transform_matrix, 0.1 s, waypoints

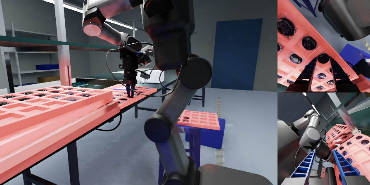R 242 -97 238, 0 100 0, 75 0 -67, 59. L 197 1 26, 2 0 -100, -70 71 -1, 44. Camera -201 862 245, 36 -91 -21, -93 -37 0
right matrix: 0.666 0.746 -0.001 0.242 -0.002 0.004 1.000 -0.097 0.746 -0.666 0.004 0.238; gripper: 0.059
left matrix: -0.710 -0.704 0.019 0.197 -0.704 0.711 0.001 0.001 -0.014 -0.013 -1.000 0.026; gripper: 0.044

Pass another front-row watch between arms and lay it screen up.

right matrix: 0.667 0.745 0.000 0.242 -0.001 0.002 1.000 -0.097 0.745 -0.667 0.002 0.238; gripper: 0.060
left matrix: -0.707 -0.707 0.014 0.202 -0.685 0.680 -0.263 0.003 0.176 -0.196 -0.965 0.076; gripper: 0.032
